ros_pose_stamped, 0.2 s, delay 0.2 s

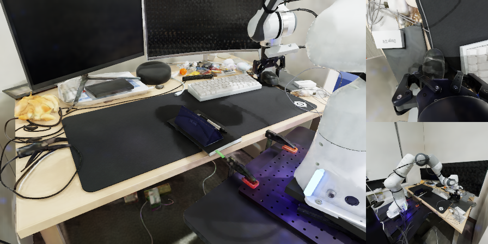R 444 -510 22, -7 -13 -99, 53 84 -14, 88. Camera -66 536 443, 62 -59 -52, -69 -73 1
pose: {position: {x: 0.4439, y: -0.5104, z: 0.0216}, orientation: {x: -0.278, y: -0.958, z: 0.071, w: 0.016}}
gripper: {position: 0.0878}

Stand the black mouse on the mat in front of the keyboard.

pose: {position: {x: 0.4422, y: -0.5081, z: 0.0218}, orientation: {x: -0.278, y: -0.958, z: 0.068, w: 0.019}}
gripper: {position: 0.0483}
